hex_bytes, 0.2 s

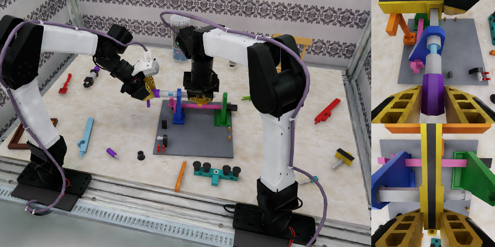R 41 627 743, 0 97 24, 100 1 -6, 18. L -110 630 780, 70 71 -3, -6 2 -100, 26. Camera 755, 0 70 71, 100 1 0

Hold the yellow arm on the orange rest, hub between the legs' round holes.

8018058017FB80D7FAFFF828802827800800800FFF
